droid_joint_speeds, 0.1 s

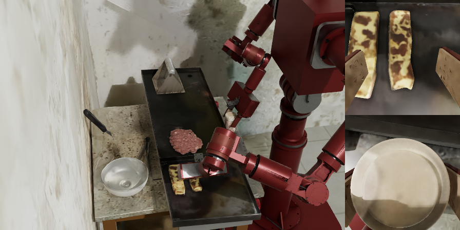R joints 126 -97 -151 -104 8 111 54, 244 -54 55, 43 7 -90, 18 -98 1, 59. L joints 41 67 -60 -75 -76 93 61, 458 308 146, 0 -64 -77, -100 0 0, 60. Camera 685 1262 1143, -12 -78 -61, -99 15 0

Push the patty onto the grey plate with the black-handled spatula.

[-0.10, -0.08, 0.19, -0.10, -0.13, 0.16, -0.20, 0.22, 0.00, 0.00, 0.00, 0.00, 0.00, 0.00, 0.00, 0.19]
